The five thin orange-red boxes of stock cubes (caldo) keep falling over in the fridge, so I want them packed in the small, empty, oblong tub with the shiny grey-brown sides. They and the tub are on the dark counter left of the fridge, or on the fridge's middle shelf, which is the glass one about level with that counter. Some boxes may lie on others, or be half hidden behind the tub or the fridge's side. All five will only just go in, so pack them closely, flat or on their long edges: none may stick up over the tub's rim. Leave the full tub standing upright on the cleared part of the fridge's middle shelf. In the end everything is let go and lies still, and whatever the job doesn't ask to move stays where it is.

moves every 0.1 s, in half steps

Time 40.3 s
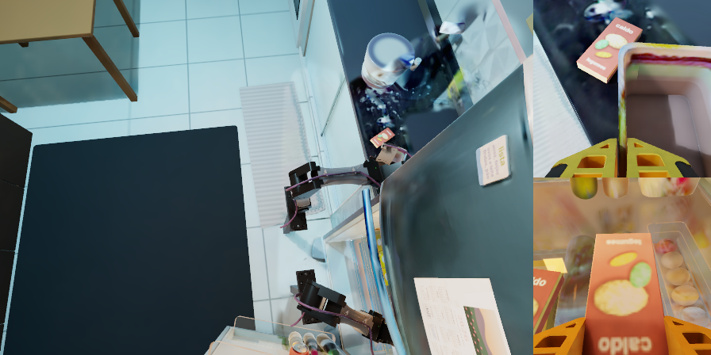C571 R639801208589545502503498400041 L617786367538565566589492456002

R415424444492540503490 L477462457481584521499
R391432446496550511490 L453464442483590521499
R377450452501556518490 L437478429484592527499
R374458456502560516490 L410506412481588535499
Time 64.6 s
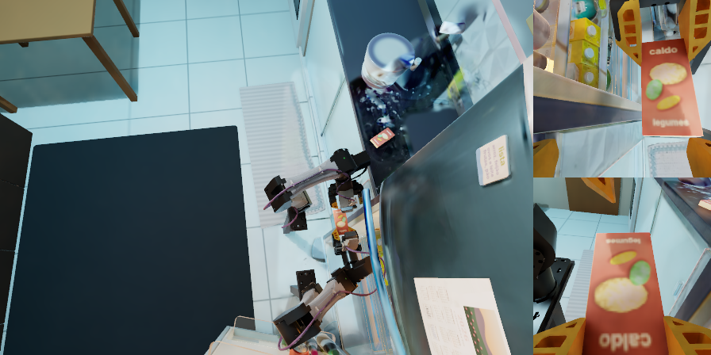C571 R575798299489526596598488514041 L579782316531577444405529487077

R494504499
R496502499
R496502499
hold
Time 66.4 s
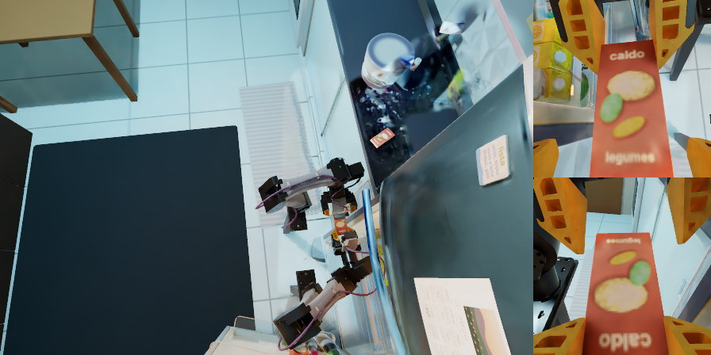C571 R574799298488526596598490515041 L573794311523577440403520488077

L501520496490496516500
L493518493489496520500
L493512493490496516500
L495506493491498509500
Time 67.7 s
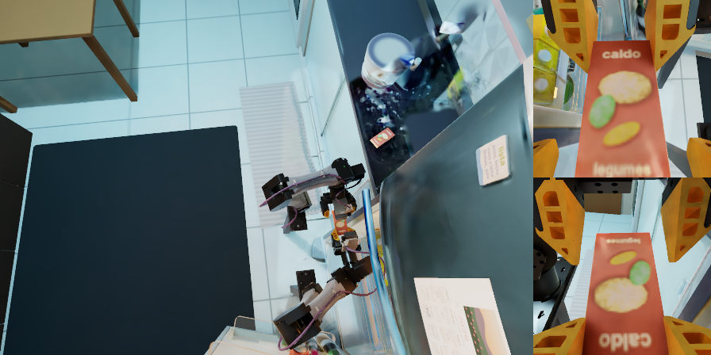C571 R574799298488526596598490515041 L572797310516575436401509486077

hold
hold
hold
L500500500502500500492
L500500500502500500492
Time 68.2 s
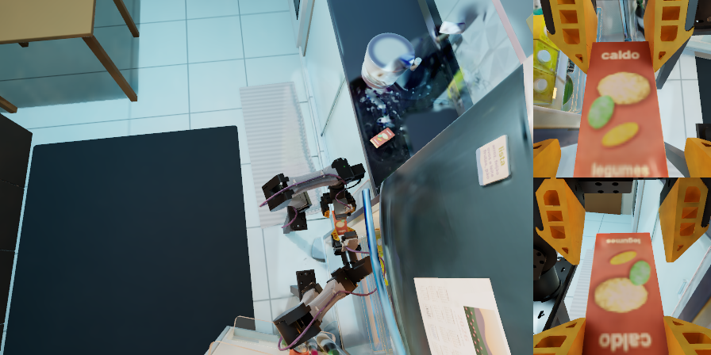C571 R574799298488526596598490515041 L572797310516575436401509485072

L500500500502500500484
L500500502502500500484
L500500502502500500484
L500500502502500500484
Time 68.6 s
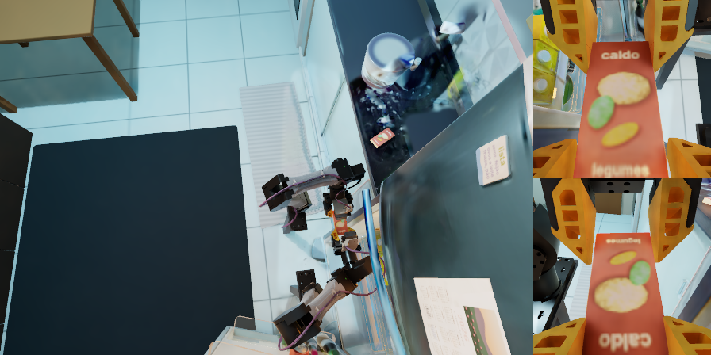C571 R574799298488526596598490515041 L572797310516575436401509485052

L500500502502500500484
L500500502502500500484
L502500502502500500492
L502500502502500500492
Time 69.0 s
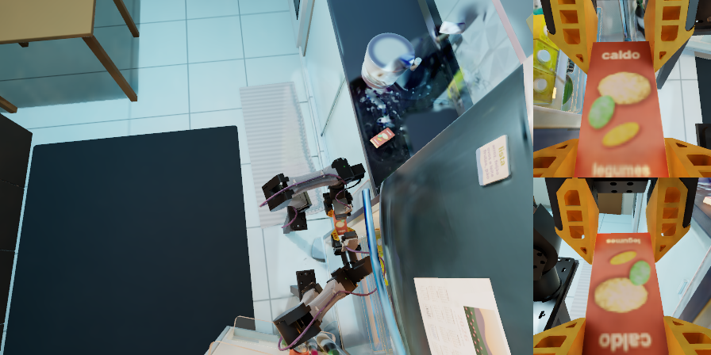C571 R574799298488526596598491515041 L572797310516575436401509485047

L502500502502500500492
hold
R502500500500502498529
R502500500500502498529
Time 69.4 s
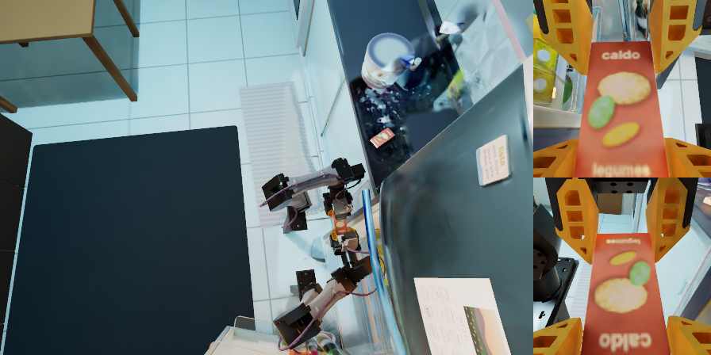C571 R574799298488526596598491515059 L572797310516575436401508485047

R502500500500502498519
hold
R502504500
R502504500
R502504500
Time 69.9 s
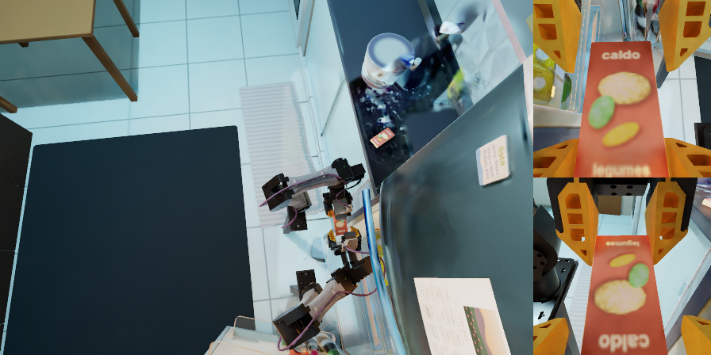C571 R574798298488526596598490515069 L572797310516575436401508485047

hold
R504508487
R504510475
R506516459
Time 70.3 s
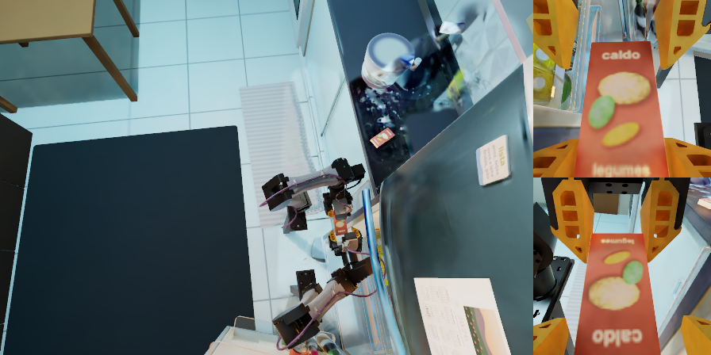C571 R576798297491526596598488513069 L572797310516576436401508485047

R502520447
R493522451499492506500
R484518462499490508500
R478498477503494534508 L538492486481492481490
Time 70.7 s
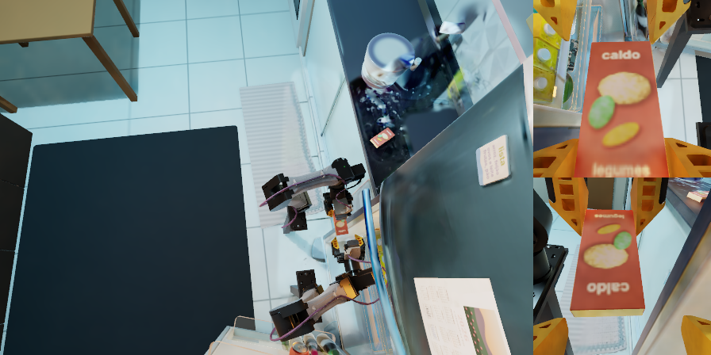C571 R578800291493527596598486511071 L573797310517575437402509485047

R474486486505500560508 L576484470462486461490
R492472487505512572505 L569500449444484462490
R510460484503522574500 L544520433433488472490
R527468478495534586500 L518528431435494482490
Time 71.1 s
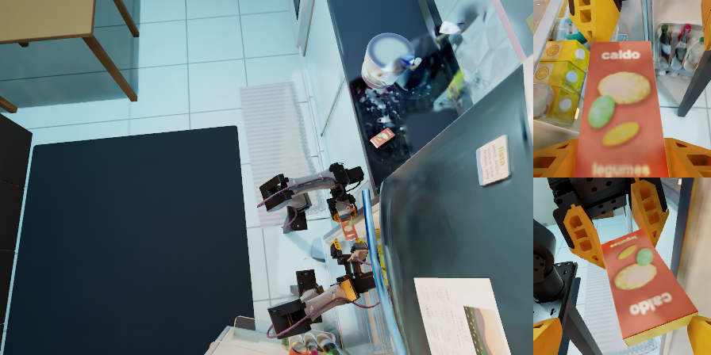C571 R580798288495526597599515501077 L580800305531559425405519475047

R533476475490536593500 L500530433435498488490
R530488469485538601500 L487526443443502495490
R523504466482536610500 L478522451449504498490
R514526461481538616500 L481514470464502501490
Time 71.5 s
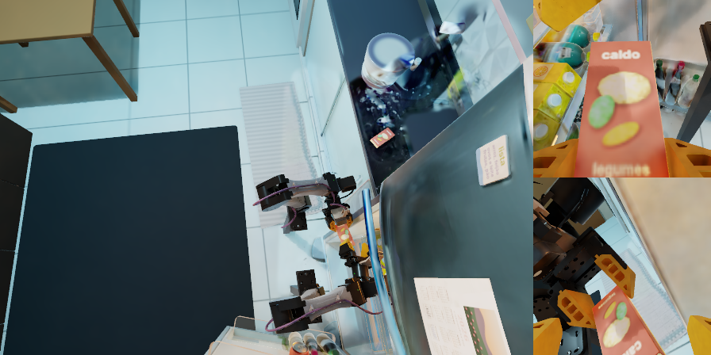C571 R587793285503530595585550481077 L577808297531541414405511471047

R508538460479538618500 L481512481476500504490
R496542462481538616500 L484504486483500505490
R489536465484536612500 L488502490486500502490
R475536467486536609500 L493498491488502500490
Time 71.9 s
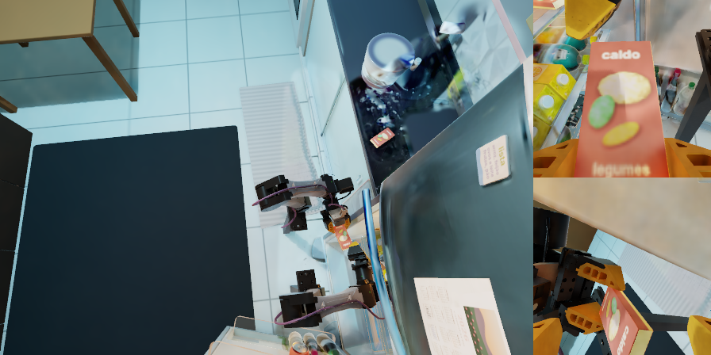C571 R589797280503540591548580463077 L576810296531539413405507469047

R469536470486536611500 L493496491488502498490
R462534473486536611500 L493498491488502500490
R458530474487536613500 L493498491488502500490
R456526476487536613500 L495498493490502500490
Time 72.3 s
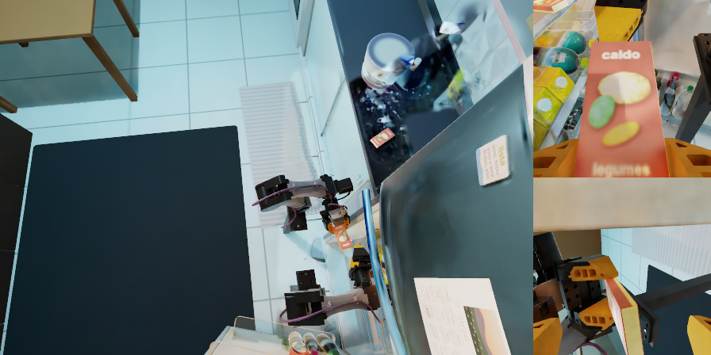C571 R587801276498547588502588453077 L575810295531536412405507470047

R454522477487538613500 L497496494494500499490
R454516477485536614500
R454512477485538614500
R456504478485536614500
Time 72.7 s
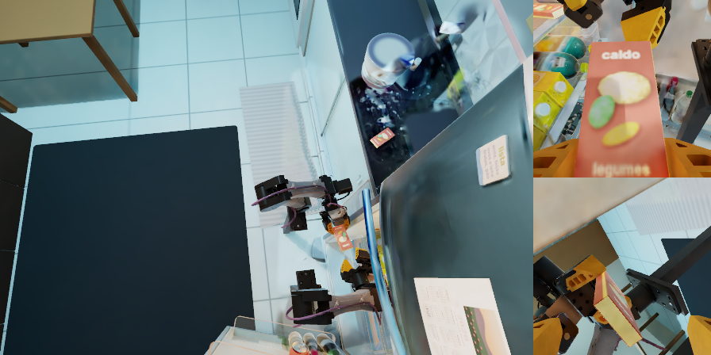C571 R583804273491551585457575450077 L575809295531534411405506470047

R457496480485538616500
R463488481485536616500
R465482483487536615500
R470478486488534609500
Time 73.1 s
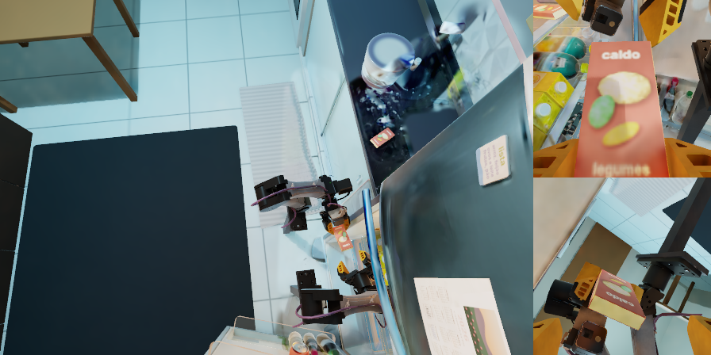C571 R582803271483552584427550454077 L575809295531534411405506469047

R470474488491532602500
R471474492493528590500
R473474494496524580500
R481480497501520559500
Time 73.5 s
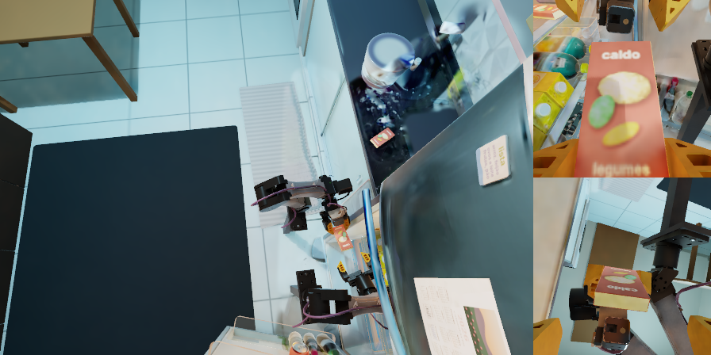C571 R582801270477549584409521463077 L575809295531534411405506470047

R494484499504516540500
R494486501507512531500
R492486501506510529500
R488486502506510527500
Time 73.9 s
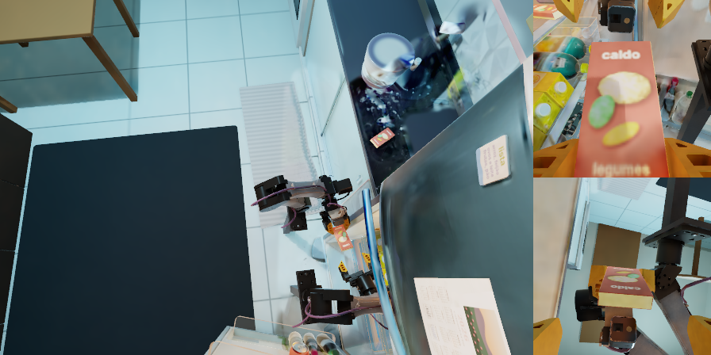C571 R583801270477549584408517465077 L575809295531534411405506470047

R488486502506510527500
R488486502506510527500
R488486502508508525500
R486486502508508525500
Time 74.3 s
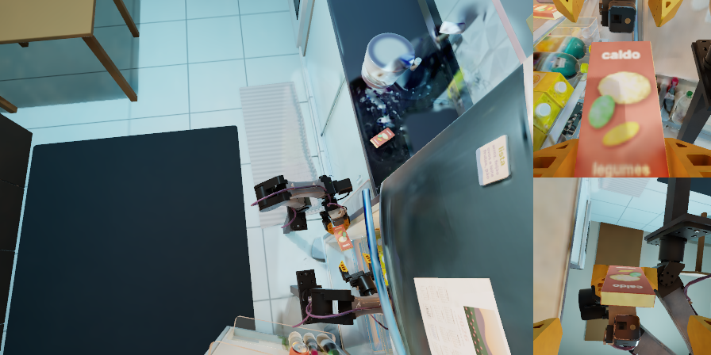C571 R583801270478548585407515467077 L575809295531534411405506470047

R484488502505506521500
R484488502502502516500
R486494500502502512500
R490496500501500508500
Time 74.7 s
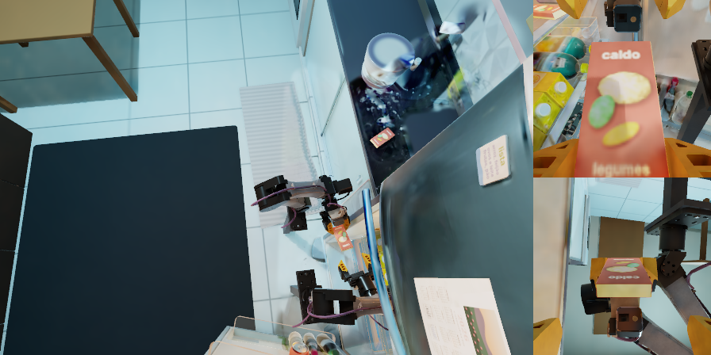C571 R582799270476544586405508469077 L575809295531534411405506470047

R494500499
R496502501
hold
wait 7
R498508510
